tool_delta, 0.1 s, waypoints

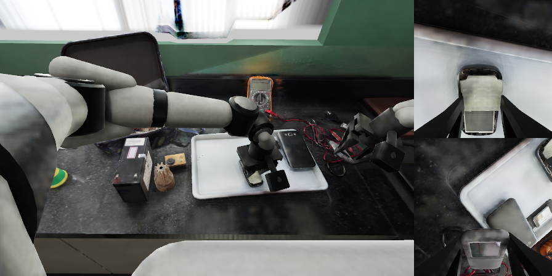R 345 388 318, -32 95 5, -83 -31 47, 44. L 136 490 336, -1 100 0, -96 -1 -28, 37. Base. Camera 523, 0 72 69, 100 -1 0

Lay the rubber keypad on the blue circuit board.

R499500500500500499495 L504500504500500500498 B500500501
